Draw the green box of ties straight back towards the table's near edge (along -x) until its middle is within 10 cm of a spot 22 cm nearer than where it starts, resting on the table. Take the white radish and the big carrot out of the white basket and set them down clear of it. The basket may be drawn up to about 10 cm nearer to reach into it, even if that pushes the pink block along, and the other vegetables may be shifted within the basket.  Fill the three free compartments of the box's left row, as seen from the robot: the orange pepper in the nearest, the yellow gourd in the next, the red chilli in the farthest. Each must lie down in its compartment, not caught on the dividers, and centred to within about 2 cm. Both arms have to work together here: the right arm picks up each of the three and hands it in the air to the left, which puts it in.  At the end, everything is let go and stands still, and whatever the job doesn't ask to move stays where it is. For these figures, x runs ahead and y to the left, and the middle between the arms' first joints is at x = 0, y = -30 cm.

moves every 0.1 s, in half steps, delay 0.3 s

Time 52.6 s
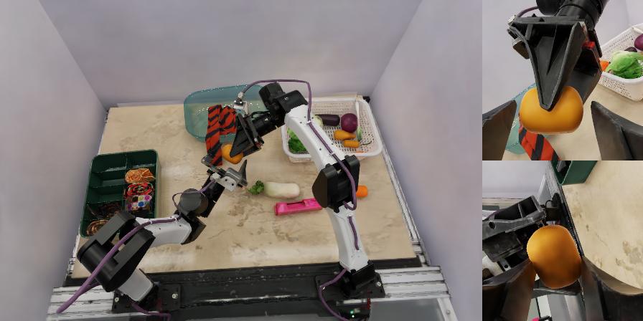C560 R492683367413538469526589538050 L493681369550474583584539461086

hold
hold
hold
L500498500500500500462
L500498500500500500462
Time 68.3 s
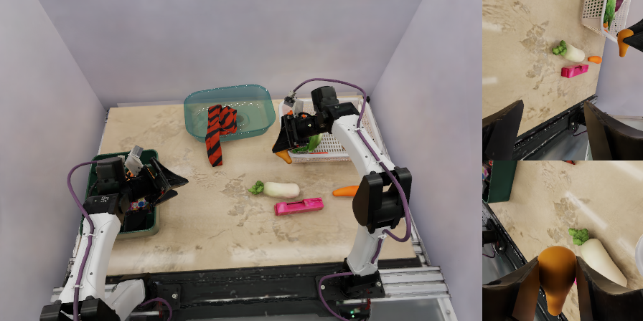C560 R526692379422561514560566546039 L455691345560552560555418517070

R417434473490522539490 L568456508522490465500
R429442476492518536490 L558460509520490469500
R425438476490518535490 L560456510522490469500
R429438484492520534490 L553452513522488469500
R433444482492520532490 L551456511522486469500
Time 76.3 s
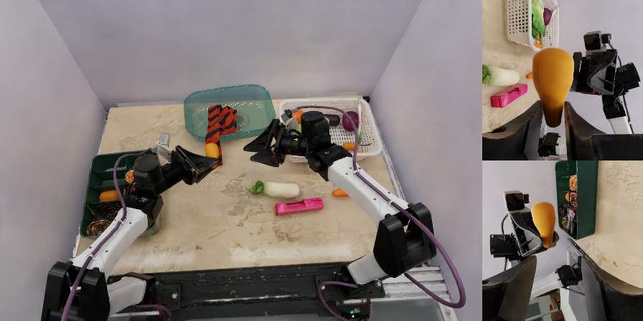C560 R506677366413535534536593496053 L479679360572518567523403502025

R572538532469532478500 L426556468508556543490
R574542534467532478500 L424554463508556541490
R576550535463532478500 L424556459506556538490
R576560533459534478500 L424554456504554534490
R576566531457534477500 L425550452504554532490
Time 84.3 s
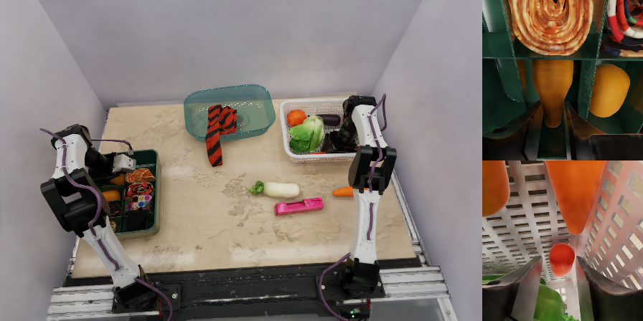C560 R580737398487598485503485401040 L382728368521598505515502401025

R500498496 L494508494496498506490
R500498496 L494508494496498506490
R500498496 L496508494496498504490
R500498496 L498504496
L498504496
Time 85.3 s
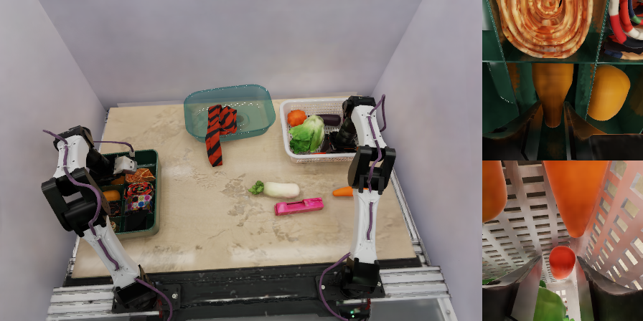C560 R580738398487598484503484401040 L381729368518598503516501401024

R502498500500500500473 L502498500500500500514
R502498500500500500473 L502500500500500500509
R502498502500500500480 L502498500500500500508
R502500502502500500489 L502500502500500500505
R502502502500500500489 L500500502500500500505
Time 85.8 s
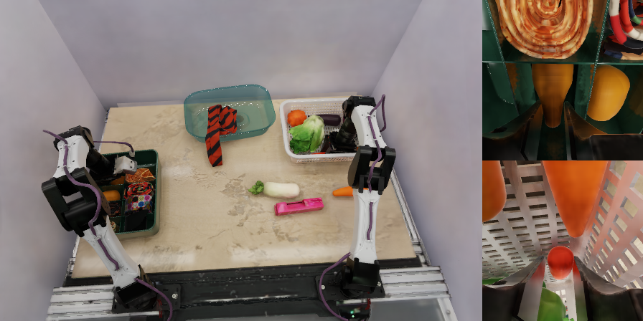C560 R580737398486598484503484401025 L381730367518598503516500401027

R500502500500500500489 L500500502500500500505
R512480501505498490490 L502478500502500500505
R524456503511496481490 L502456502502500500505
R538442502514496473490 L502428500502500500505
R554430503516496467490 L504402500
R564418506518496463490 L506390496500498498500
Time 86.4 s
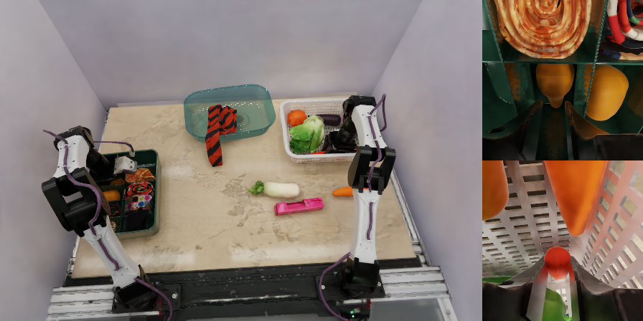C560 R580737398487598484503484401025 L381729367518598503516500401029

R556428507516496469490 L509410490
R556404505522498469490 L539418478497486486500
R556378507530498468490 L570430466494474474500
R542356504536498474490 L584440465494470466500
R528344504539496478490 L584438475500468466500
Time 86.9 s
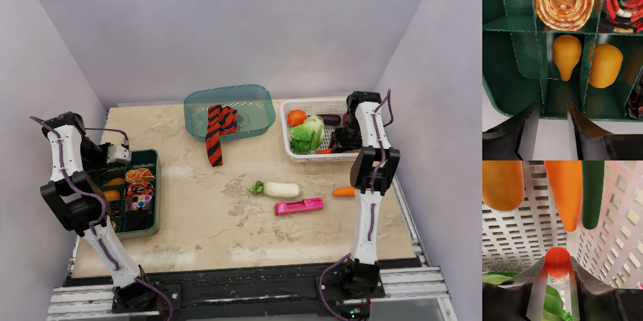C560 R587731398500599488503488401025 L381713370516598506517503402032

R516356505539496484490 L577440478504468468500
R512400505529496488490 L559442483507474476500
R488424495526488496490 L567442480508472474500
R467432490528480504490 L577446478506470468500
R461436490528478506490 L571452480504472470500
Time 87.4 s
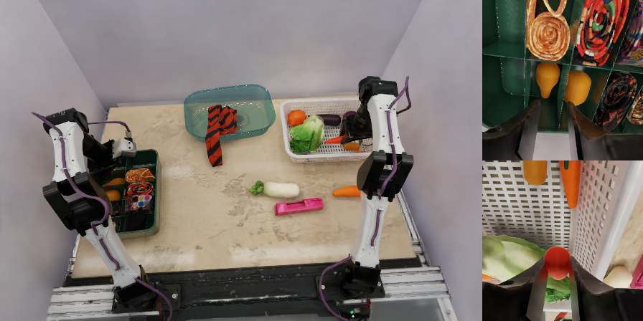C560 R590710398508600505503505400025 L391710366530595504531494405032

R438426498535470512490 L579450483502470466500
R422432499537462518490 L583448483500468462500
R430454500527468514490 L569454482500474468500
R416460499527462518490 L575450482498470464500
R412460499531460520490 L579446481494468462500
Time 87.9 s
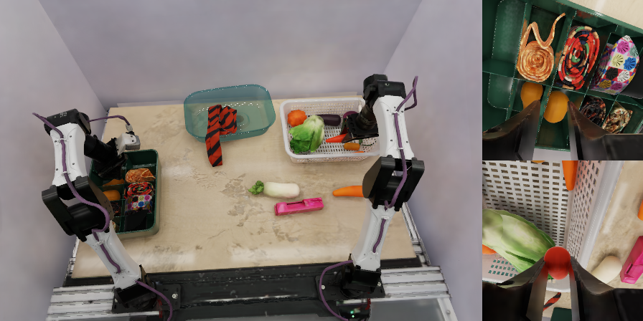C560 R586702393502599514513514402025 L403706363544589508545486412032

R428464496527466518490 L567452482496474468500
R418454493529462520490 L573448484492472465500
R412448495533460522490 L577448482488470463500
R426456496529466518490 L565452484492474469500
R414458489529462520490 L571450480490472467500
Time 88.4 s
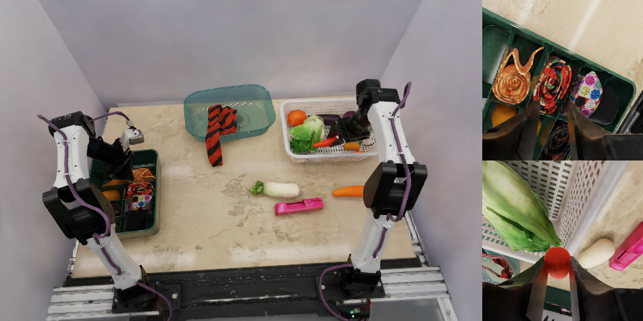C560 R574700390487597519529522407025 L413703361556582510554473421032

R411454489531460524490 L575444480488470465500
R426458492529466520490 L561448486494474470500
R415456487529462522490 L571446488496470468500
R409452485533460524490 L577446490498466464500
R425458488529466520490 L564450494502470470500
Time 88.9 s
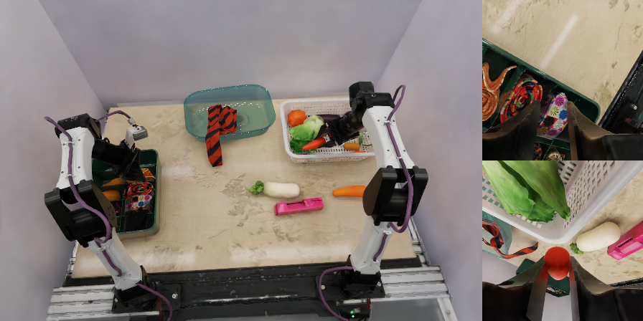C560 R561698386471593522542533416025 L424701357567574510560454434032

R415456483529462524490 L570444498506468468500
R409452485530460528490 L574442502506464464500
R425458488529466524490 L562452502506470468500
R413456479529462526490 L568446504506468466500
R407450477530460528490 L572442508506466464500
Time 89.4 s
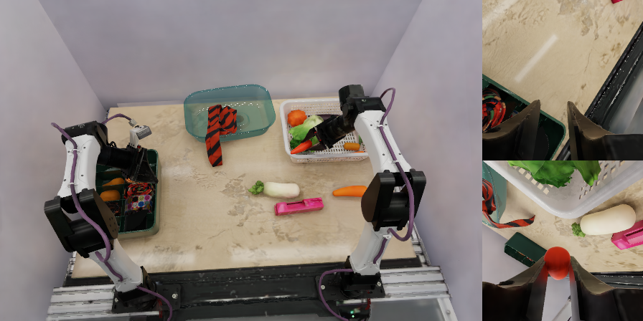C560 R551696383458588522551543426025 L434698354574566516563442448032

R425452482529466524490 L560452506506472468500
R415450477531462526490 L566444506506470466500
R409450475530458530490 L567440512508466464500
R425456480529466526490 L556452509506472468500
R415454473528462528490 L562442508506470466500
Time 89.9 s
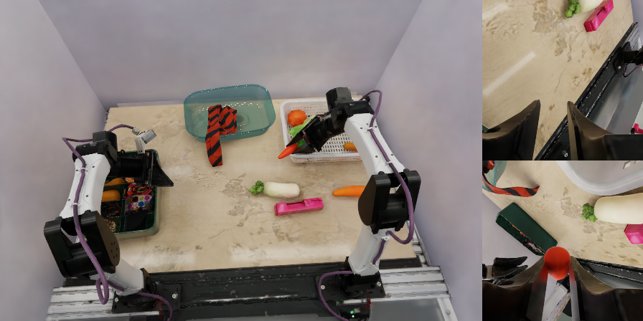C560 R537694379443580518559555440025 L447694350579555527561429465032

R410456471528458532490 L563434516508468462500
R427458476527466526490 L551448511508474468500
R416458471526462530490 L560440508508472466500
R410460471526458532490 L559434515510466467500
R425466478522466527490 L545448513510472473500
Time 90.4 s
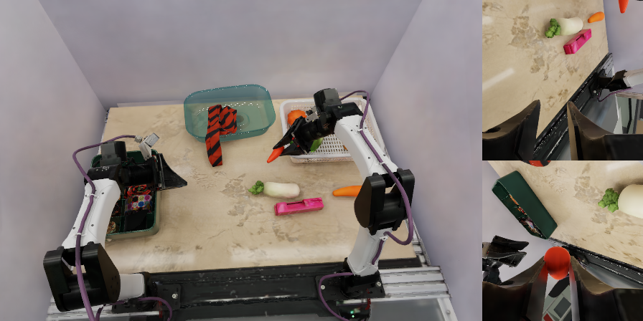C560 R527691376432572513561565455025 L458693348580546538556419480032

R415468473522460529490 L553442513508468470500
R411468475524458531490 L551434523510460469500
R425470484522466527490 L539448520510466475500
R421464481524464529490 L543444515510466475500
R425460480524464531490 L533436524512462475500
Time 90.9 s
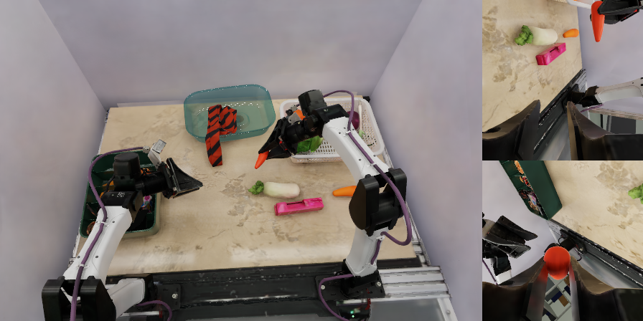C560 R515688371423563504560575471025 L470689345581535548544410492032

R427458484524464531490 L535446520510462475500
R439466484520472527490 L525450515511470479500
R447468485519474525490 L513448523513470481500
R453470485519478523490 L509448525515472481500
R455470487519478523490 L511452519515476483500
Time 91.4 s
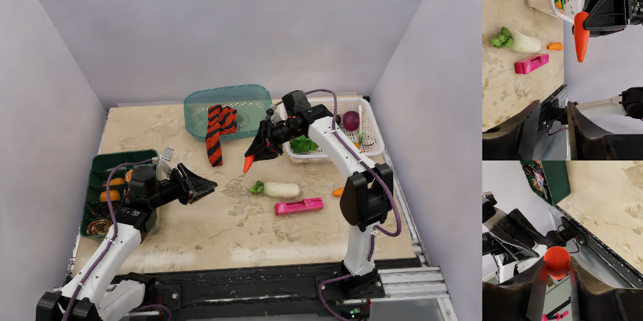C560 R503687367417555493555582486025 L480687343577529557534406503032

R455472487517478521490 L511452511515480483500
R457470487517480521490 L507452514517480485500
R461470490515482519490 L503450514517480485500
R463472488515482519490 L505450512517482487500
R461470488515482519490 L505452510517482485500
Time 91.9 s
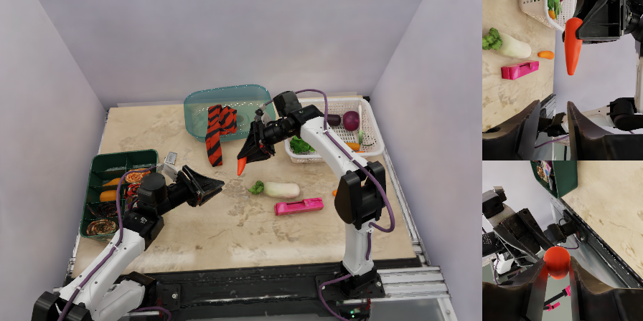C560 R498686366414550487551586494025 L485686343573527563527404509032

R467474488513484517490 L501452510519484487500
R473476488511486515490 L495454512519486489500
R479476491511488515490 L489454513519488491500
R480476493509490515490 L489454513521492491500
R482478491509490513490 L491454512521494491500
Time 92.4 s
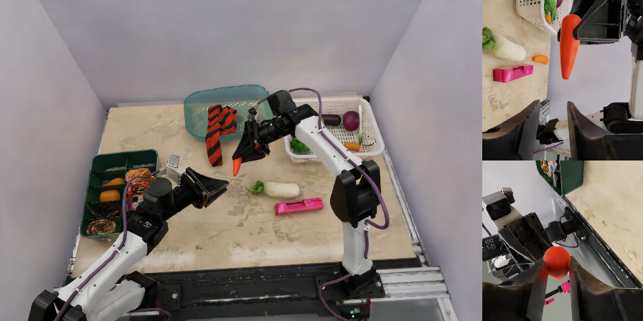C560 R494685365413547484548588499025 L488685343570525567523403512032

R482478493509492513490 L491454510521494491500
R482480493509492511490 L494460508518494493500
R486484497508494508490 L496468506514496495500
R492490500506498506490 L498482506508498496500
R498494502 L498496504
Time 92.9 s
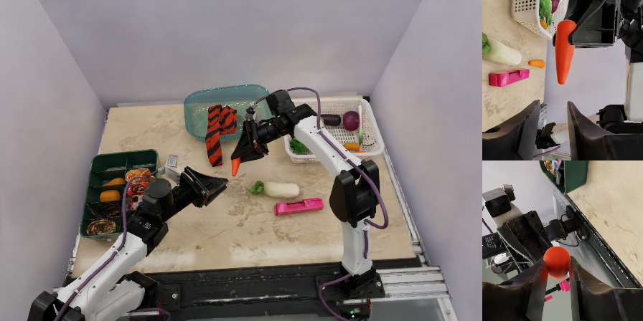C560 R493684364412545482545589501025 L487682344568521570521403509032

R502502502
R504504500 L500508500
R504506496494502498490 L500508500
R506506496494502496490 L500508500
R504506496494502496490 L500508500
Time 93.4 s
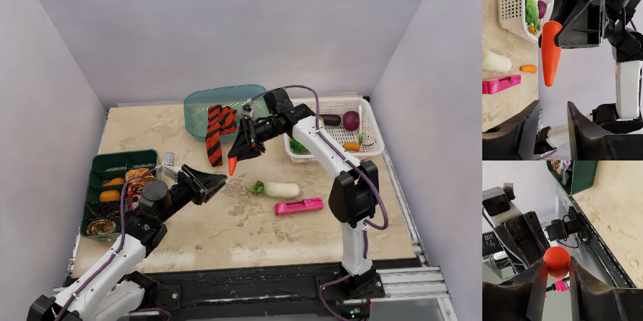C560 R491681364411542482541591507025 L487678344568515572518402503032

R504502498 L500506502
R504502498 L500506502
R504502498 L500506502
L498504502
hold
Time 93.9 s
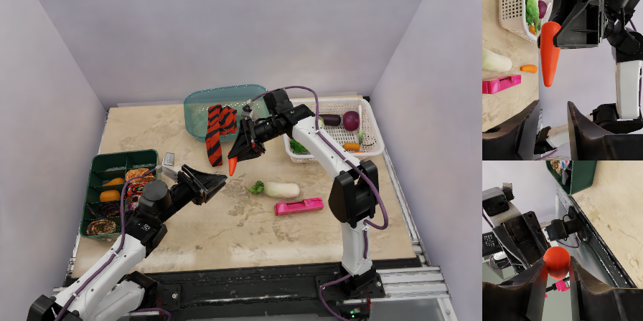C560 R491682364411542482542591506025 L487679344568515572518402504032

hold
hold
hold
hold
hold
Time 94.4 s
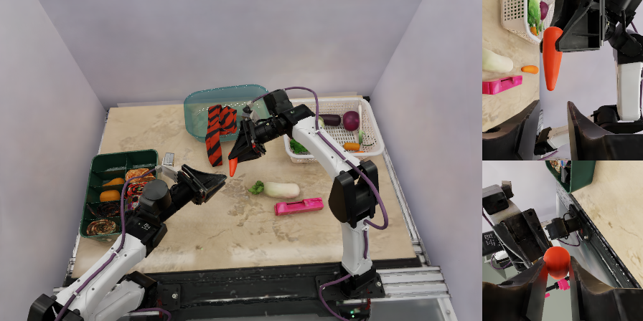C560 R492682363411542481543590504025 L487679345567516572519402504032

hold
hold
hold
L513504515508502500514
L522508529512502501514
L530510538516504501511
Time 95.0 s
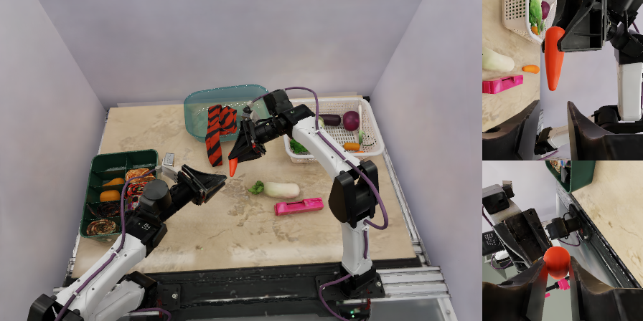C560 R492682363411542481543590504025 L487680345567517572519402505032

L525498525518504501500
L523478521522502499500
L523466517522502497500
L525468517520502497500
L525472517516502499500
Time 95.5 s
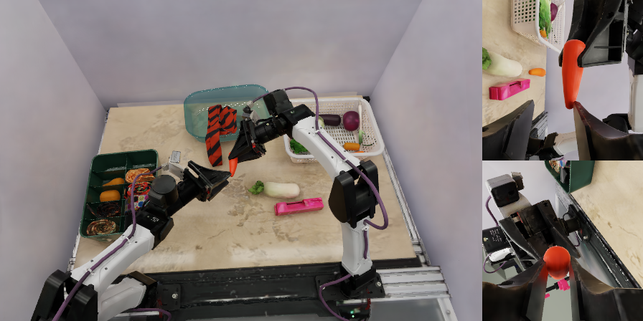C560 R492682363412543481543590504025 L489686350567519572520402507046

R498496500 L523470517516502499500
R498494498 L523470519516500499500
R498494498 L523470519516500499500
R500494500 L523470517514500499500
R500494500 L517470513514500499500
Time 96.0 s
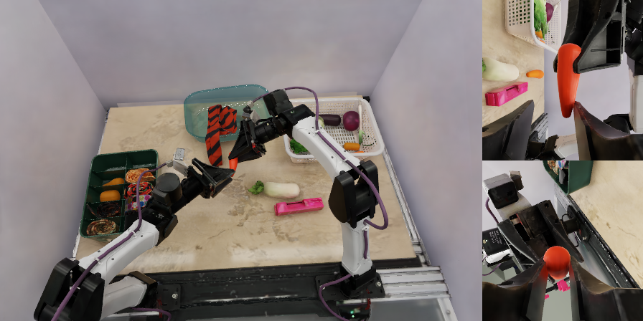C560 R492683364412544482544590504025 L492686352568516571520402503046

R498494500 L512470509514500499500
R498494498 L510470505514500499500
R498496498 L510472505512500499500
L510472505512500499500
L508474504512500499500
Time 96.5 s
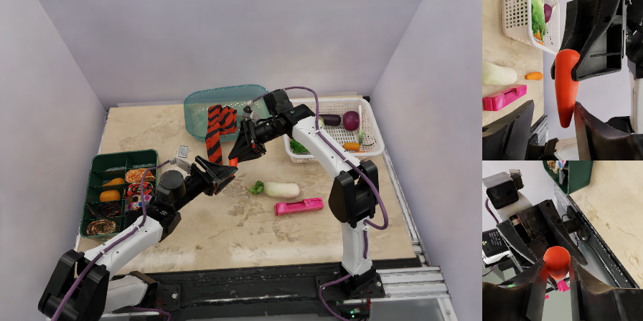C560 R492682364412544482544590504025 L494686354569515571520402502046

L506480504508500500500
L502490502
hold
hold
L500504498
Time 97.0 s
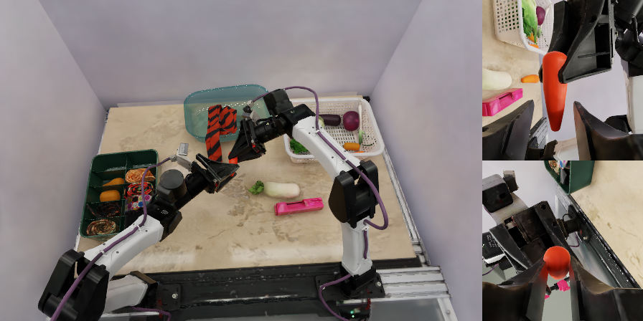C560 R492682364412543482543590504025 L495682355569511572519402497046

L500504498
L500504498
L500504498
L500504498
L500504498
hold
L500500500500500498462
L500500500500500498462
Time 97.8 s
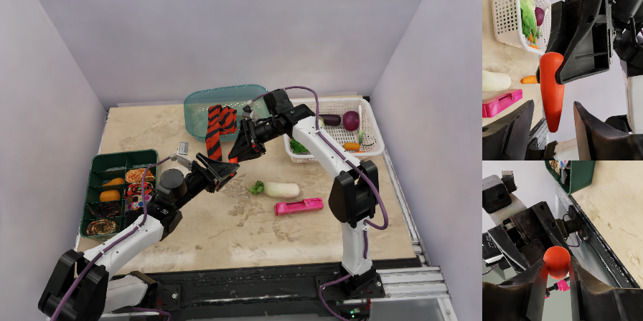C560 R491682364411543482543590504025 L495682355569511572520402497046

L500500500500500498472
L500500500500500500489
L500500500500500498489
L500500500500500498489
R502500500500500500516
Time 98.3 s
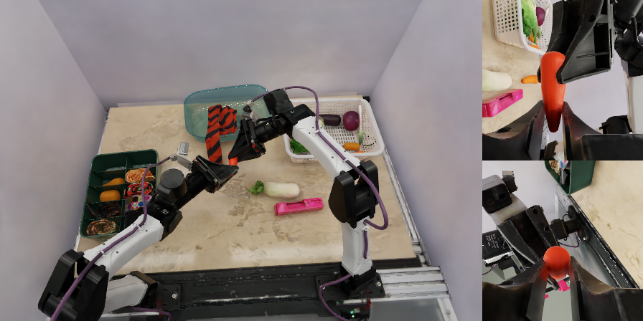C560 R491682364411543482543590505025 L495682355569512572520402497020

R502500500500500500516
R502500498500500500514 L472510498502504504490
L444522499503508510490
L420532495505512514490
L432530490505512514490
L441524485509526523490
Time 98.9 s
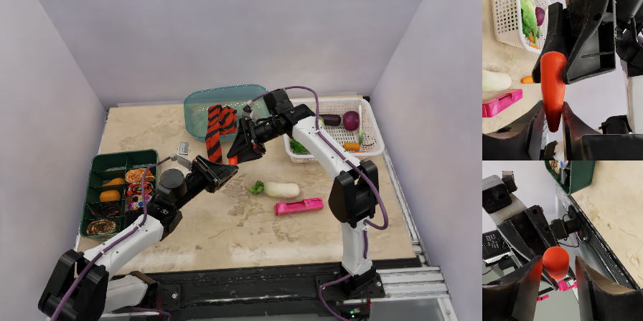C560 R491682364411543482543590505039 L494682355569512572520402497020

L445524485510536533490
R506498500 L428526494512544543490
R510496501 L420522503513546545490
R516492501 L426528498511552547490
R522490503 L429542488507554549490
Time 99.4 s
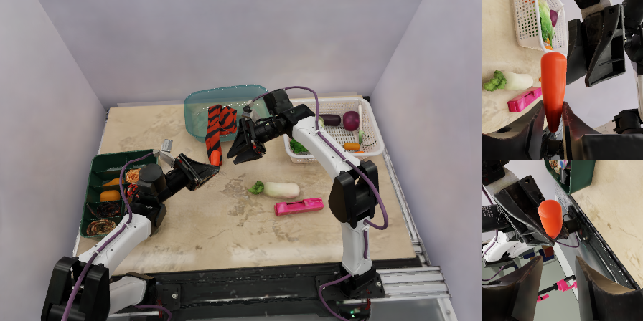C560 R491682364411543482543590504039 L479686358571516569530405492020

R528486506 L427546482505554548490
R532482508 L425544480505554546490
R533478510 L421544477505552544490
R531476510 L421544473504552542490
R532476508 L422542469504552540490
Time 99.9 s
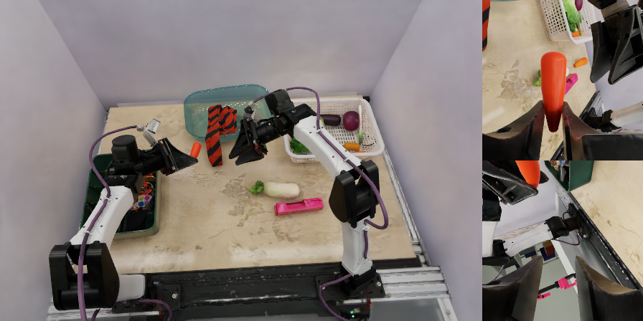C560 R494682363412543481543590503039 L460687366577533555555421472020

R532480508 L422538467502552538490
R532482506 L424532467502550536490
R532482506 L422530467502548538490
R532484506 L418530467502546540490
R532486506 L416528469502544540490
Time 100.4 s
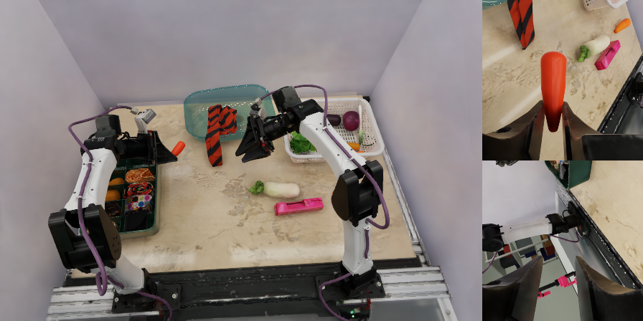C560 R499680365412543481543590503039 L444693371576552539565442451020

R532486508 L412526471500544540490
R532488508 L411526473500542540490
R532490508 L411524473500542540490
R532496508 L413524473500540540490
R532498508 L415522473500540540490
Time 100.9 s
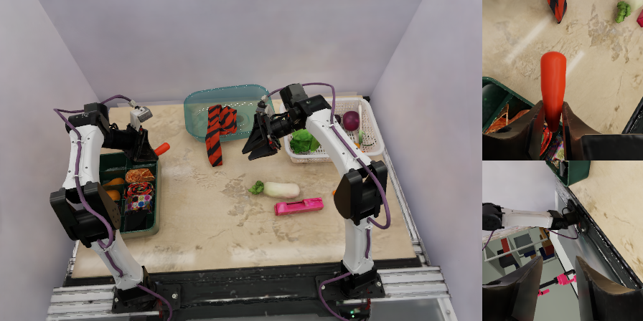C560 R503678365411543482543590504039 L429696375568568529565464433020

R532500508 L415522475502538540490
R530502508 L413522477502538540490
R529506510 L411522481502538540490
R529508510 L409522485502538542490
R529508512 L407524487500538542490
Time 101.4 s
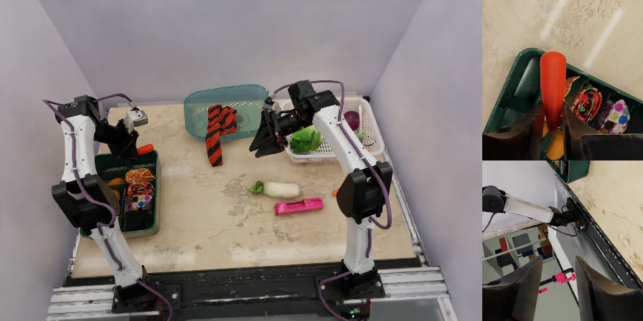C560 R508675365411543483542590506039 L412700379551582524555489417020

R529508510 L411524485496536540490
R527508510 L419522487496532534490
R524508507 L429520486494528530490
R516510507494498500500 L453516479491520518490
R514510507 L461512480491518514490
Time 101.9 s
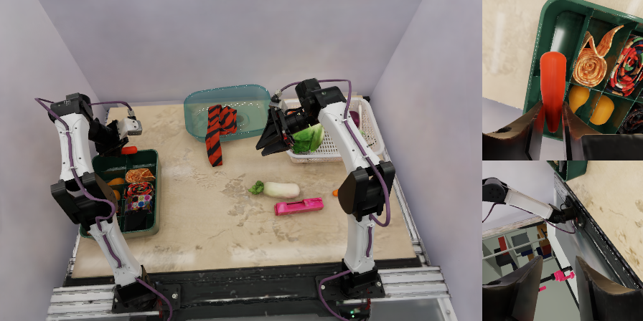C560 R513674366411543483542590507039 L396703382531592522538510408020

R512510509 L467510482491516512490
R514510509 L467512480491514510490
R513510511 L469512480492512508490
R514510509 L473512480492510506490
R512510509 L475510481492508506490
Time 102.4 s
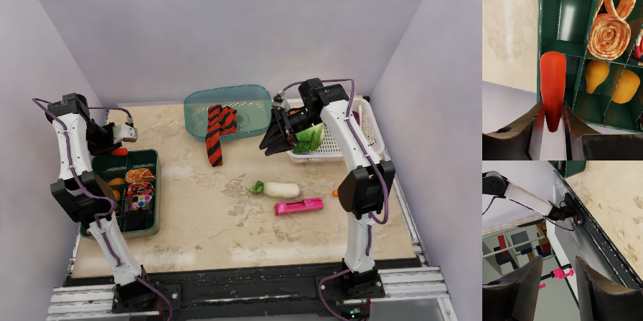C560 R515674366412543482543590507039 L388705383521596520525515404020

R512510509 L477510481492508506490
R511508511 L477510481492508506490
R509508511 L481510479490506501490
R507510510 L487510477490504499490
R506512508 L493510476488502497490
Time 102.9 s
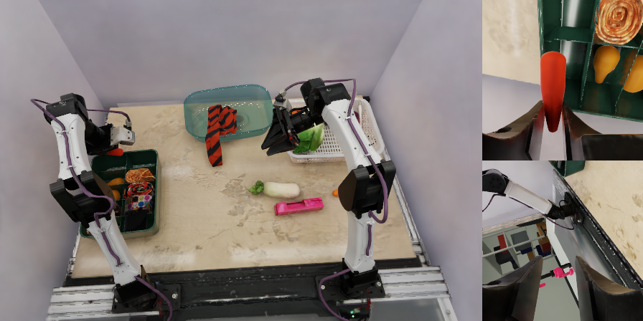C560 R516673366412543482543590507039 L383705384515597520517518403020

R506512508 L498510470488502495490
R506512508 L500510470488500495490
R506510508 L500510470488500493490
R504506506 L502510472488500493490
L503508476490500495490
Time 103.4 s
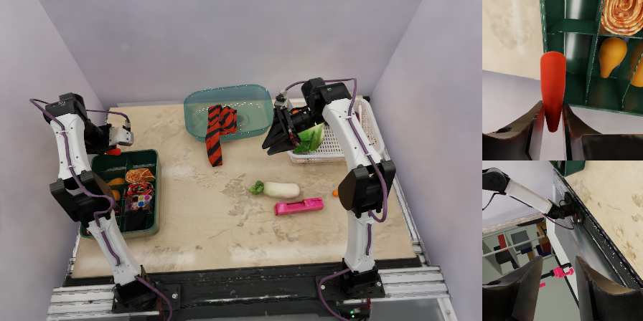C560 R516674366412543482542590507039 L381705385513597521515519403020

R500496498 L505508482492500496490
R498496498 L506504492
L506504496
L504504498
hold
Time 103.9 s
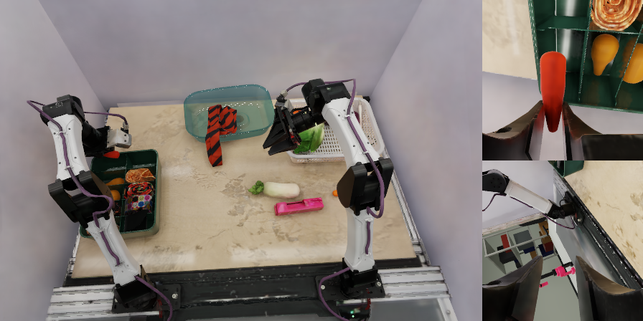C560 R517675367412542481542590504039 L381706382514598517516515402020

hold
hold
hold
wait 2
L502498504
L502496504
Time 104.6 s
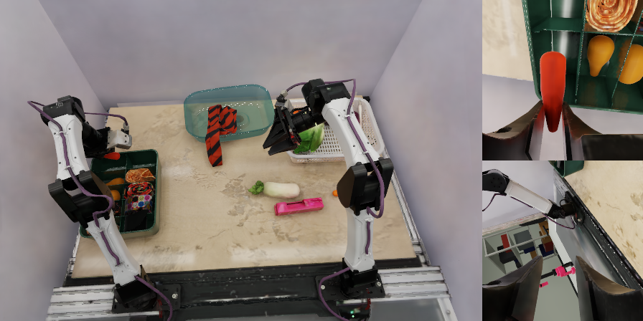C560 R517675367412542481542590504039 L381707381515598516516513402020

L502496504
L500526506496500498490
L498556508488500493490
L498562508486500493490
L500574508488500493490
L500560506494500496490
L500542506
L498524508
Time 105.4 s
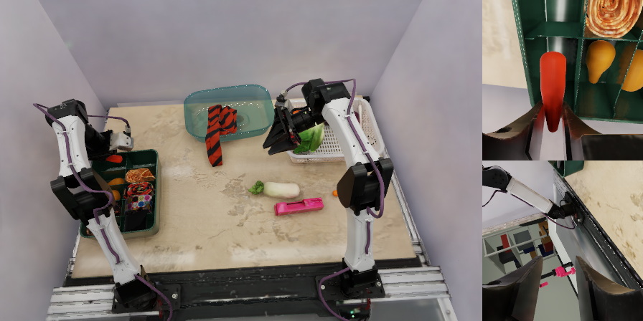C560 R517675368411542481542590505039 L381716382518598509516506401020

L497518510
L497510510506500502490
L500512508
L498506506
L500502506506500502490
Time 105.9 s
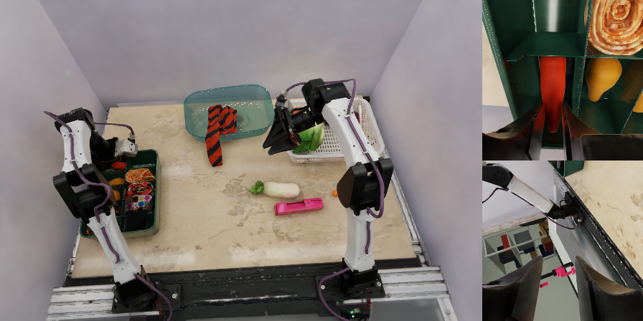C560 R517675368411542481542590505039 L381725382519598506516503401020

L500502506
L500500506506500502490
L500494506506500502490
L500490504
L502484500
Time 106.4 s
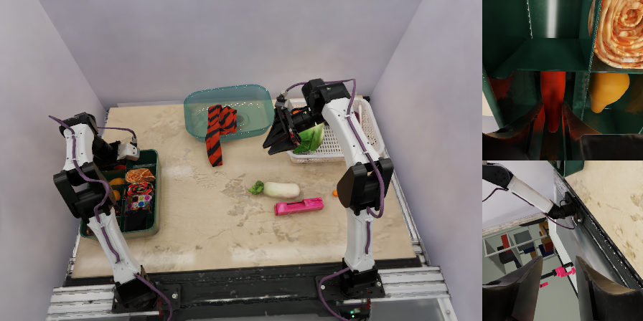C560 R517675368411542481542590504039 L381730382519598506516503401020

L502482498
L502482498
L502482498
L502482498
L502482498
L502482498
L502482498
